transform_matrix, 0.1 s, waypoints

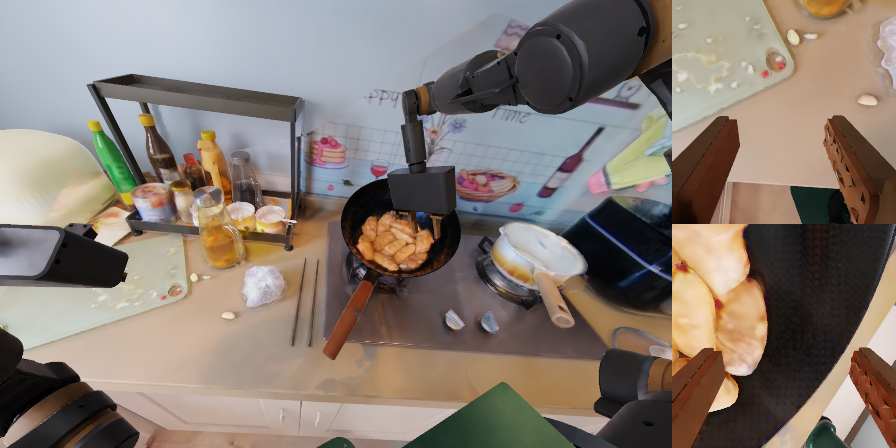R 456 -416 175, -43 -22 -88, -85 -24 47, 49. L 488 179 203, 44 -16 -88, -34 -94 0, 32. Base. Head -24 42. Camera 183 -20 513, 67 -37 -64, -39 -91 12
right matrix: 0.312 -0.850 -0.425 0.456 -0.946 -0.237 -0.219 -0.416 0.085 0.471 -0.878 0.175; gripper: 0.049
left matrix: 0.831 -0.342 0.438 0.488 -0.300 -0.940 -0.164 0.179 0.468 0.005 -0.884 0.203; gripper: 0.032
base: 0.000 0.000 0.000
head: -0.420 0.731

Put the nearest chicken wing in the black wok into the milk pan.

right matrix: 0.337 -0.790 -0.513 0.459 -0.937 -0.230 -0.261 -0.405 0.088 0.569 -0.818 0.127; gripper: 0.050
left matrix: 0.830 -0.345 0.438 0.488 -0.303 -0.938 -0.166 0.179 0.469 0.005 -0.883 0.203
base: 0.000 0.000 0.002
head: -0.418 0.731
